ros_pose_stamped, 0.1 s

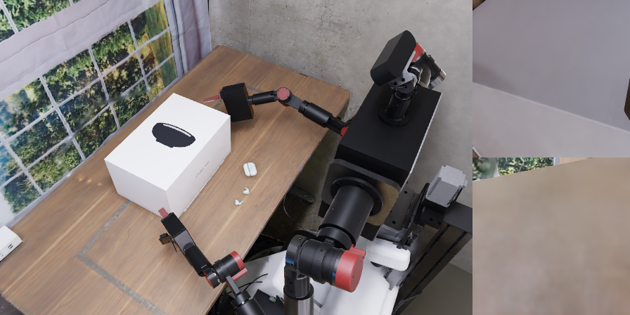R 651 -163 144, 85 44 -30, -34 0 -94, 70. L 490 322 133, 86 -41 -31, 35 1 94, 62. Camera -28 759 1190, 34 -55 -76, -85 -52 0
right_pose: {position: {x: 0.6512, y: -0.1629, z: 0.1440}, orientation: {x: -0.655, y: 0.471, z: -0.268, w: 0.526}}
right_gripper: {position: 0.0700}
left_pose: {position: {x: 0.4903, y: 0.3221, z: 0.1333}, orientation: {x: 0.648, y: 0.487, z: 0.273, w: 0.519}}
left_gripper: {position: 0.0618}

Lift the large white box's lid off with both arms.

right_pose: {position: {x: 0.6492, y: -0.1615, z: 0.1407}, orientation: {x: -0.658, y: 0.471, z: -0.264, w: 0.525}}
left_pose: {position: {x: 0.5429, y: 0.3168, z: 0.1285}, orientation: {x: 0.647, y: 0.485, z: 0.270, w: 0.523}}
left_gripper: {position: 0.0616}
